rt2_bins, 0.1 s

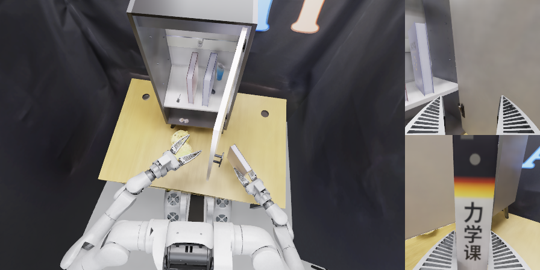R 345 -242 197, 82 53 -23, 55 -83 5, 50. L 403 21 396, 66 -75 -9, -75 -65 -7, 89. Camera 51 -27 1420, 37 0 -93, 4 -100 1

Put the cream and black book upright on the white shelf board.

0 117 130 130 128 128 140 237 118 126 123 128 127 119 65
